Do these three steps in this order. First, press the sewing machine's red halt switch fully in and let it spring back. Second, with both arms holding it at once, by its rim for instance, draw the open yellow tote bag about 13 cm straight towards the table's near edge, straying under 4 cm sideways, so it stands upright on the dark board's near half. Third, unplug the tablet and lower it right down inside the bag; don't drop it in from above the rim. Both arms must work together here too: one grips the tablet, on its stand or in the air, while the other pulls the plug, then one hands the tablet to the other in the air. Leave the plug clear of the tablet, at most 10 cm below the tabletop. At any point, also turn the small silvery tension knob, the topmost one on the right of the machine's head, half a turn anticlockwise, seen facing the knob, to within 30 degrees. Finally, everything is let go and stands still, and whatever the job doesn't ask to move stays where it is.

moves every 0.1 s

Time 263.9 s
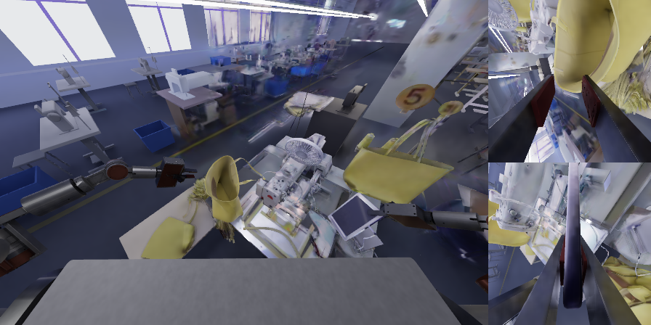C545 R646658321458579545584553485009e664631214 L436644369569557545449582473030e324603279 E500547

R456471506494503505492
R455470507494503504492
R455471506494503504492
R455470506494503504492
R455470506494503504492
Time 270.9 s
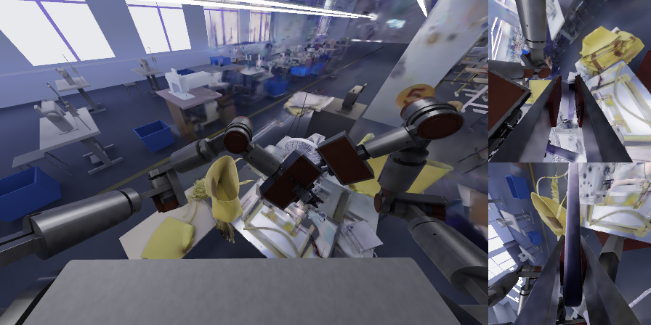C545 R562603334444579524559559445009e631618310 L557597301578559479438571466013e429597325 E500547

hold
L495506498500501500490e496508498
L482523493498504499490e484527493
L466542484495508499490e469550484
L453556473492511498490e458566472
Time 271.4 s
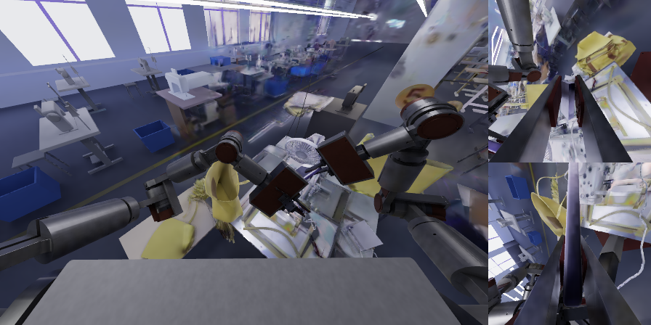C545 R562603334444579524559559445009e631618310 L547610296577557470436571470013e421610320 E500547

L446561461491512497490e451573460
L444558452490512496490e450569451
L447548448491511496490e454558448
L457535454492509496490e463542454
L474520470495506497490e477524470
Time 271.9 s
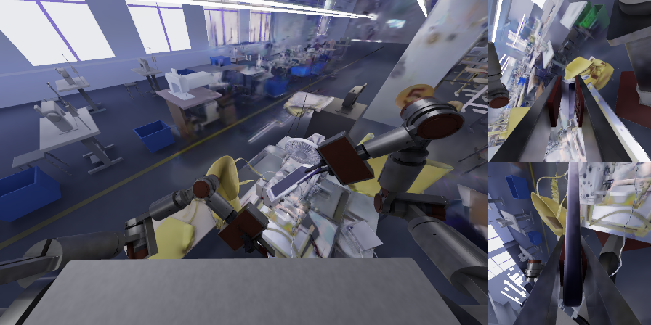C545 R562603335444579524559559445009e631618310 L522634273572545448436571473013e399639299 E500547

L490507488e491509488
L498501497
hold
hold
hold
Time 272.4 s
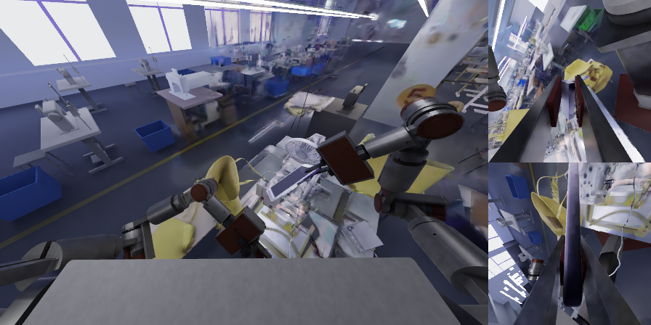C545 R562603335444579524559559445009e631618310 L521635271572544447436572473013e398641296 E500547

L505505505499497502490e501501499
L516521518496490506490e505504496
L529543534493482510490e510507491
L536564546491475515490e515510487
L535582552489470518490e518511484
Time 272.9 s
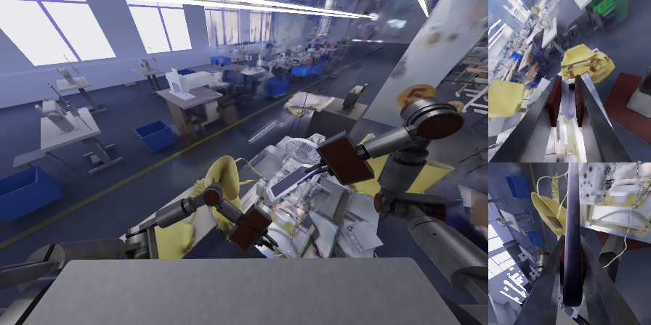C545 R562603335444579524559559445009e631618310 L531652284576551461436558450013e401643293 E500547

L530595552489468518490e520512481
L520603547489468518490e521512479
L510602538491469517490e522511479
L501600527493472516490e522510479
L495589516495477514490e520508481
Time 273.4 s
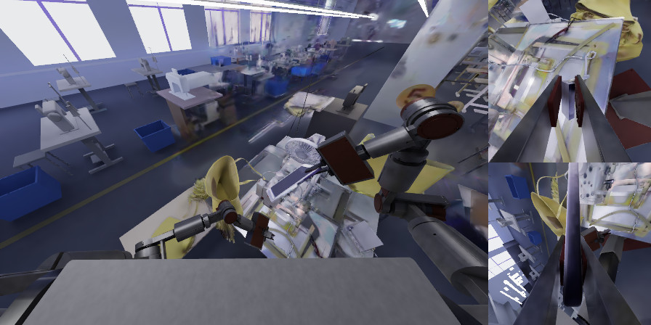C545 R562603334444579524559559445009e631618310 L540705308569572494465526410013e412649282 E500547

L492573507496482511490e517506484
L492553501497488507490e512504488
L495531499499493504490e507502493
L499510499500497502490e503501497
hold
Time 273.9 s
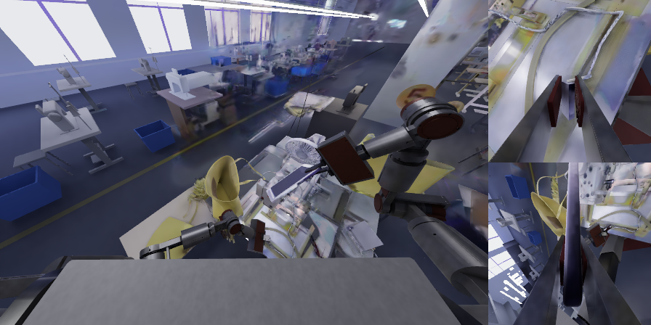C545 R562603334444579524559559445009e631618310 L538728311561579504482519403013e418651277 E500547

hold
hold
hold
L499501500500501500528
L499501500500501500528
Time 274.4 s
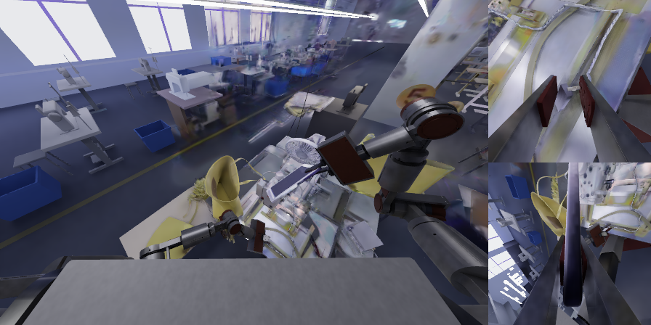C545 R562603334444579524559559445009e631618310 L537729310560580504481519404024e418651277 E500547

L500501500500500500516
hold
hold
hold
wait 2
L498493500
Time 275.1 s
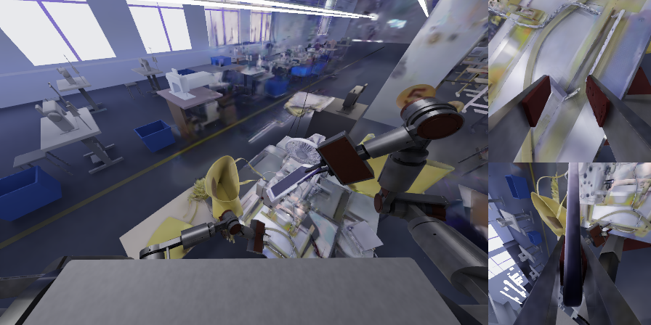C545 R562603334444579524559559445009e631618310 L537728310560580504481519404040e417651277 E500547

L496487499
L495482500
L494479500
L493478500e493504493
L493478500e494504492
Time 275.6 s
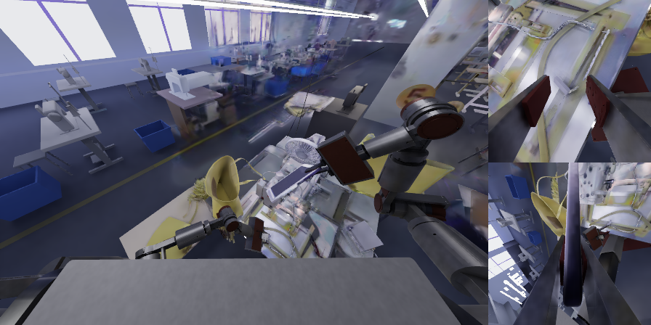C545 R562603334444579524559559445009e631618310 L534718310560580504481519404040e414652276 E500547

L494481499
L495485500
L497492500
L499498500
hold
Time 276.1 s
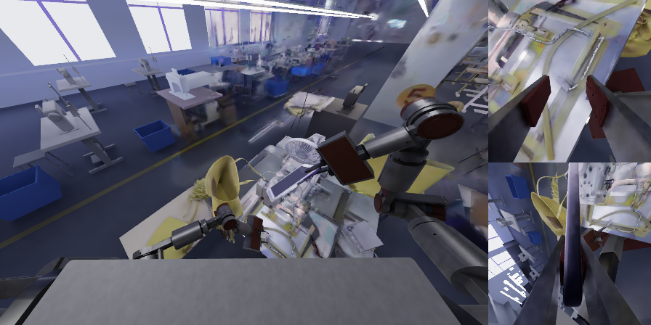C545 R562603334444579524559559445009e633619309 L533713309560580504481518404040e412652276 E500547

hold
R503507497497501500492e507504494
R511526490487504502492e524513478
R521548478474508504492e545522455
R531564465462514506492e562524434
R539568455455519507492e570517417
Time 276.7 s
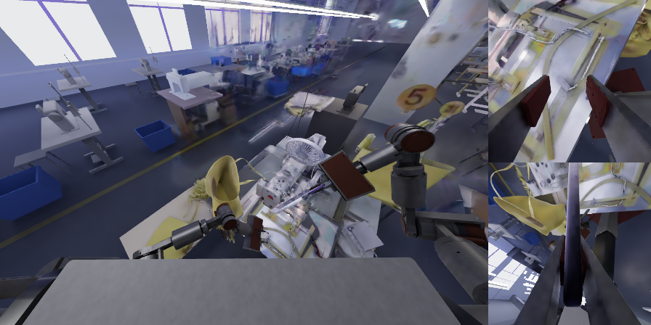C545 R569620326441580503548538421009e648625294 L533713309560580504481518404040e412652276 E500547

R545563449452524507492e571504408
R546553450453528506492e565489408
R545542456458527503492e553478419
R537529467467524501492e538475438
R524516481480515500492e522481463
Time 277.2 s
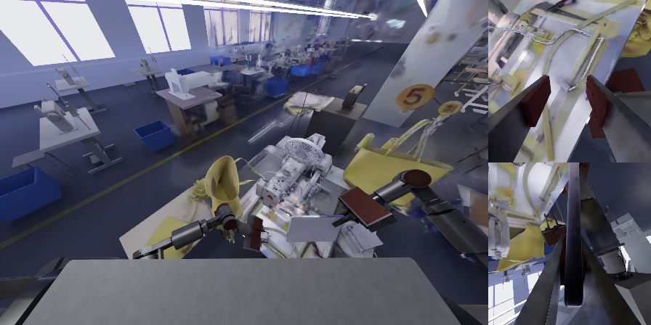C545 R592646302427564476500465406009e678620251 L533713309560580504481518404040e412652276 E500547

R510506492493505500492e509492486
R502501499
hold
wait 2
L501496498498499498500e499500499
L506484494494497494500e496502497
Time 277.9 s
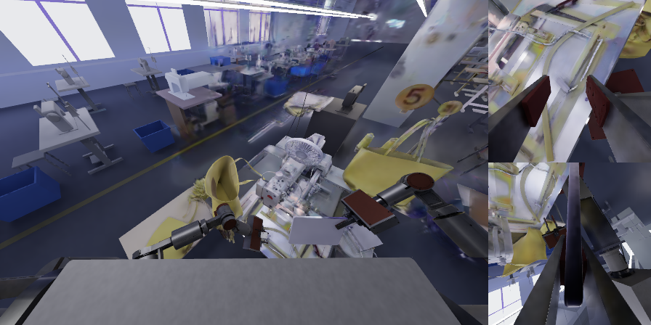C545 R593647302426563476498462408009e680618248 L533712309562578502483517403040e411653275 E500547

L511469489489495489500e493503494
L513455487485494485500e490504492
L512442487482493482500e487504490
L510431488480492479500e485505489
L505424492480493478500e484505488
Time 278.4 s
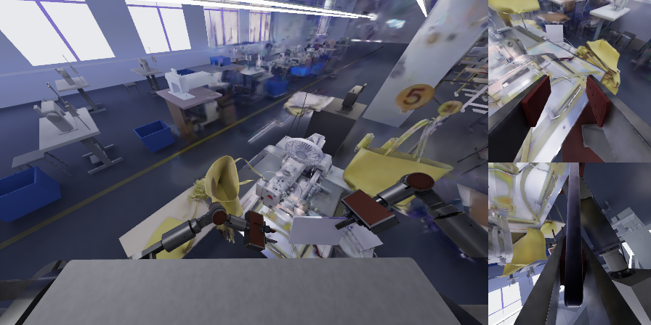C545 R593647302426563476498462408009e680618248 L539682302584553491496489401040e405655271 E500547

L498423496480494478500e485504488
L494428498482495480500e486503489
L491436501485495483500e488503490
L490451502489497487500e491502493
L493472501494499493500e495501496
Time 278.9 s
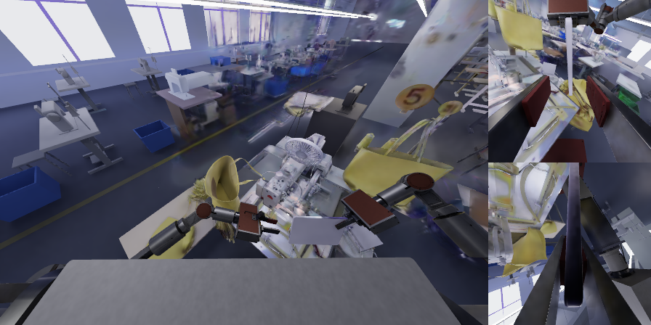C545 R593647301426563476498462408009e680618248 L536650302597523487496465407040e399656266 E500547

L497490501498499498500e498500498
hold
hold
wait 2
L514504499499500499500e512501499
L544513496e537500499
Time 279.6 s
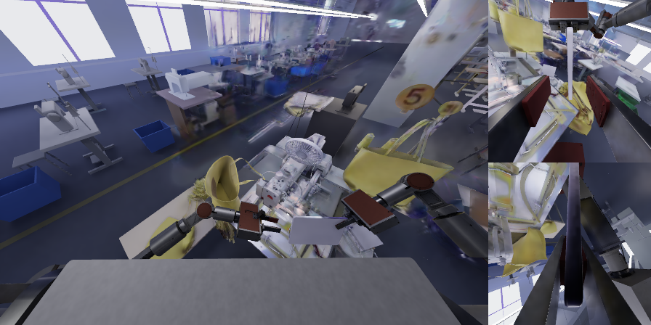C545 R593647302426563475498462408009e680618248 L540650303597520488496463407040e402656266 E500547

L566516491498500500500e555498499
L556509490e546496499
L525501495e521498499
L505499499
hold
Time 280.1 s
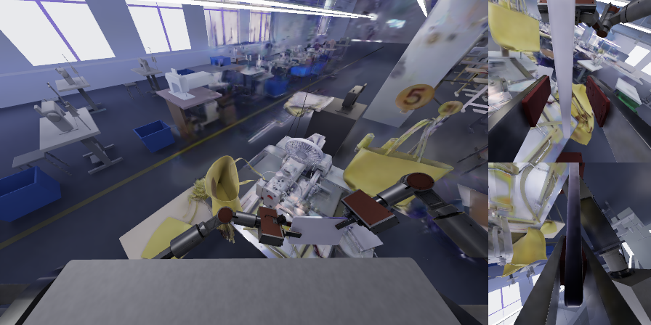C545 R593647301426563475498462408009e680618248 L558653299597520487496461408040e417655265 E500547

hold
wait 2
L501500501500500500460
L501501502500500500460
L500501502500500500478
L500500500500500500492
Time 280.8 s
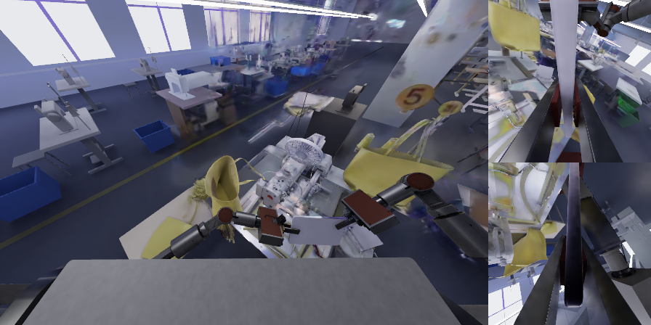C545 R593647301426563475497461408009e680618248 L558654300597520487496461408009e417655265 E500547

L500499500500500500492
L500500500500500500492
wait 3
R500499500500500500532
R501499500500500500532
R501500500499501500519
hold
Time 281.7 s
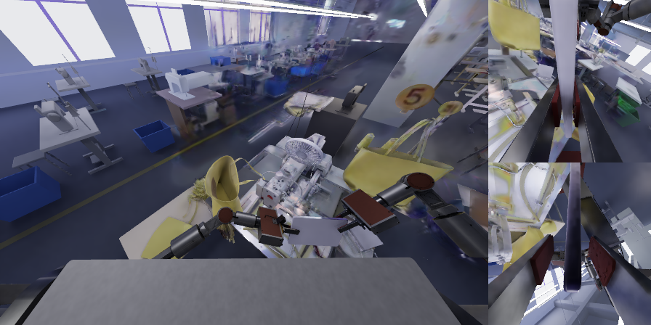C545 R593646301426563475498462408040e681617248 L558654300597521487496461408009e417655265 E500547

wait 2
R514489505e503494503
R538469513e509484508
R542464514e510482509
R522480507e505490505
R505495501
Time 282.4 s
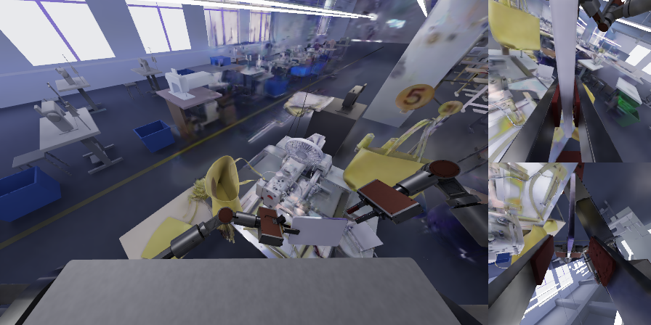C545 R606635306426563476498462408040e683613250 L558654300597521487496461408009e417655266 E500547

hold
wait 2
L499499502502501500492e499499503
L493496506509504501492e496496514
L485494512518509504492e491491528
L476491519525513506492e487484542
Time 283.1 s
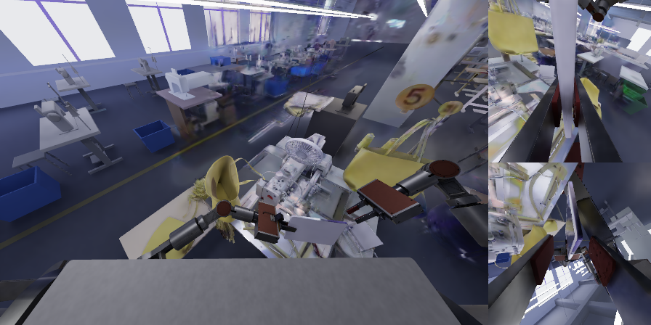C545 R606635306426563476498462408040e683613250 L554653301595525483490474404009e416654271 E500547

L467489526531516508492e483477551
L459486533537519510492e480469558
L451482541540521512492e478460563
L442478547542522514492e475451564
L435471552542523516492e474443562
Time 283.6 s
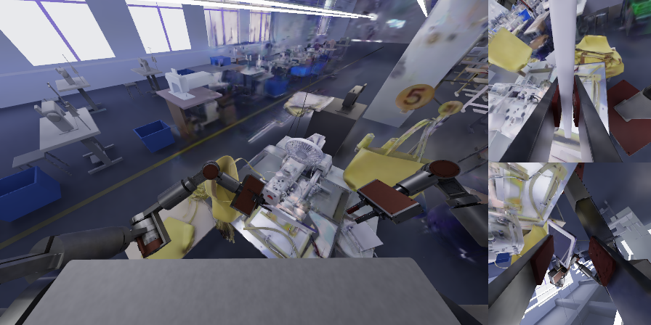C545 R606635306426563476498462408040e683613250 L527644322577561479449538423009e404632304 E500547

L430463556541522519492e474435558
L425456556540521521492e474430551
L424449554537520521492e475428542
L426444550533518521492e477429534
L431443541528515521492e480432525
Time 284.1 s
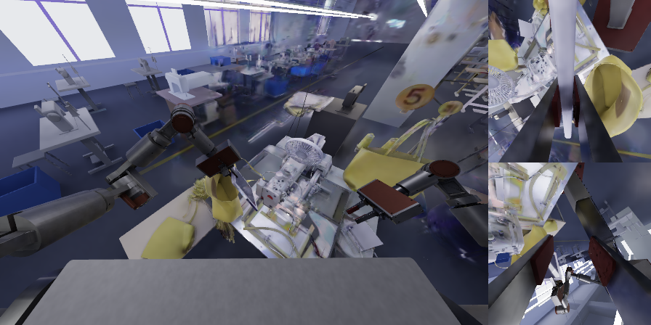C545 R606635306426563476498462408040e683613250 L488620348543590507412544482009e391598327 E500547

L439444533523511519492e483439518
L449450525518508516492e486449511
L462463516513505512492e490464506
L478477509508502507492e493478503
L492491504503501503492e498491501
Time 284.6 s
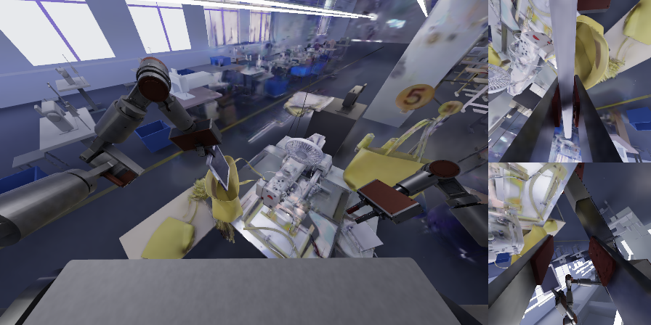C545 R606635306426563476498462408040e683613250 L469601358525593526403525502009e385578332 E500547

L498498501
hold
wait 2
L502516509498496500492e502509499
L508559526494487500492e508533495
L510613539491479502492e515559488
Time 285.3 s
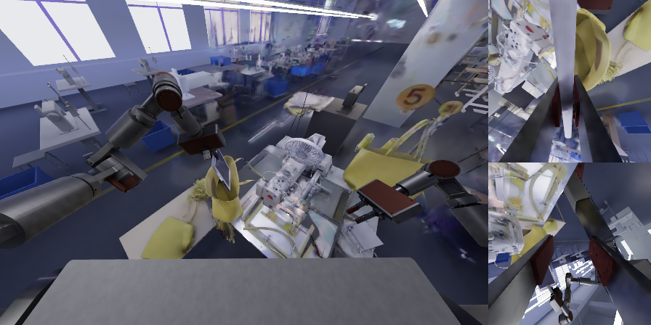C545 R606635306426563476498462408040e683613250 L470610364523594526404525493009e386583331 E500547

L503656535491476507492e520574479
L499599514495486506493e513546485
L493599500496489507492e513543481
L487623497496488509492e515551475
L487596488496493508492e511539479
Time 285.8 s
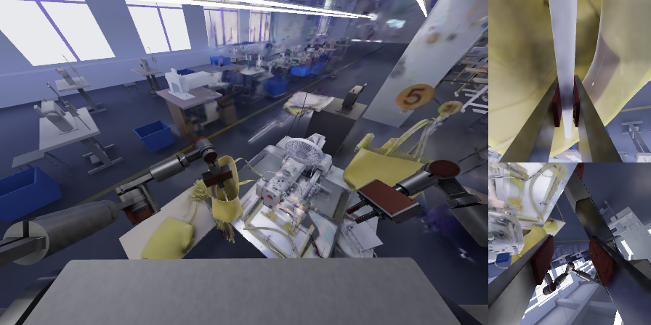C545 R606635306426563476498462408040e683613250 L466680371501598519408508461009e395613320 E500547

L495537492499497503492e505515491
L500507498
L500500500
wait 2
L500501500
L500502500
L500502500
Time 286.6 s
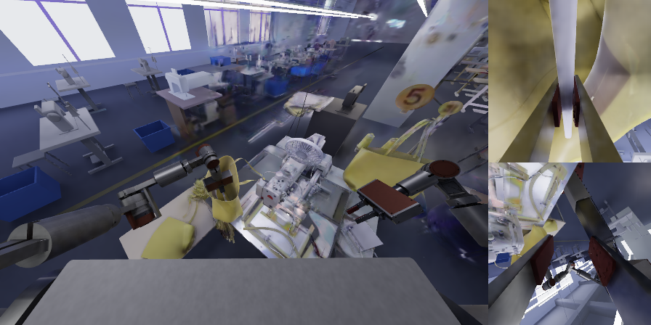C545 R606635306426563476498462408040e683613250 L466686370500598519409508459009e396616318 E500547

L500503500
L500503501
L499503500500501501492
L500502500
L500502500
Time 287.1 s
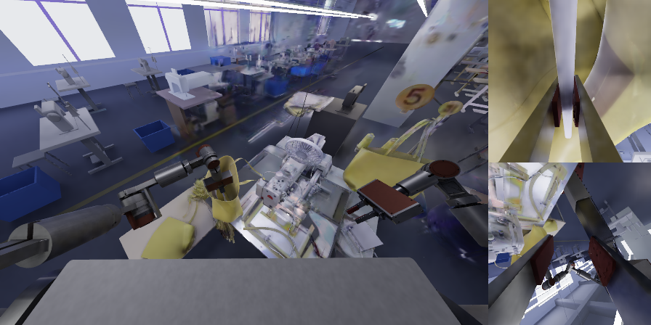C545 R606635306426563476498462408040e683613250 L466687371499598519409507460009e396617318 E500547

hold
L500502500
L500503500
L500503500
L500500500
L500500500
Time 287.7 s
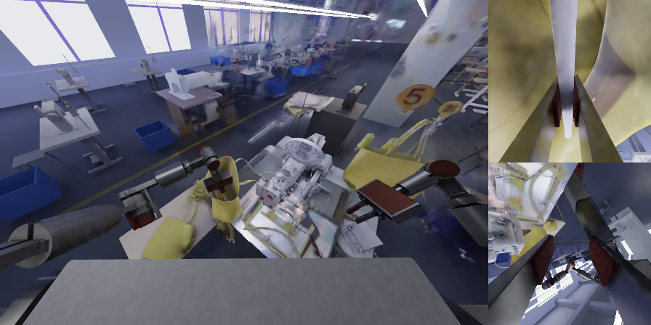C545 R606635306426563476498462408040e683613250 L466688371499598519409507460009e396617318 E500547

hold
hold
L500500500500500500518
L500500500500500500518
L500500500500500500509
hold
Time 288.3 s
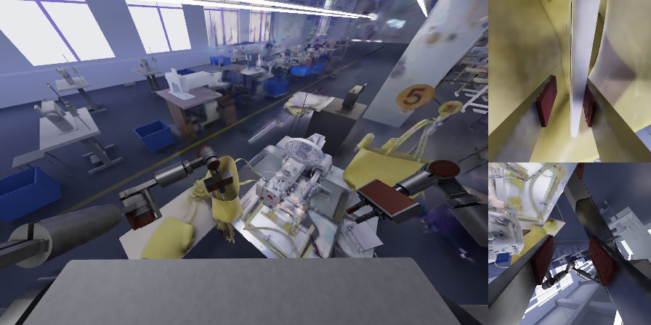C545 R606635306426563476498462408040e683613250 L466688371499598519409507460026e396617318 E500547

hold
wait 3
L500493499
L500486497
L500479496
L500475495
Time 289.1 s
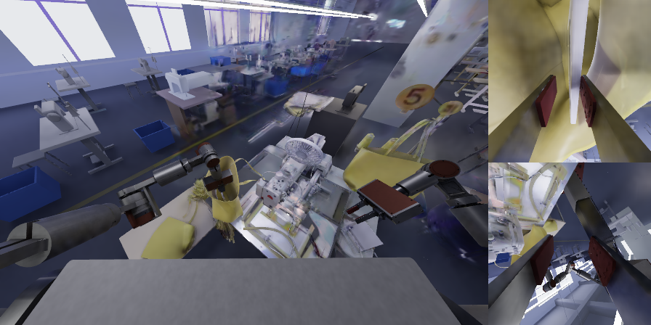C545 R606635306426563476498462408040e683613250 L467683370499598519409507460026e396616319 E500547

L500472495
L500471495
L500473495e502496502
L500473495e503497502
L501478496
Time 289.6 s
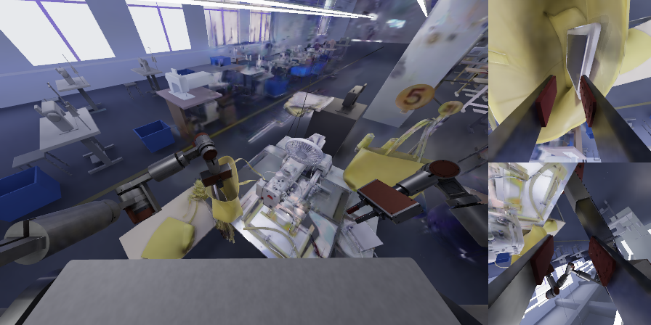C545 R606635306426563476498462408040e683613250 L466668367499598519409506460026e396612321 E500547

L501481497
L501490498
L500497500
hold
hold
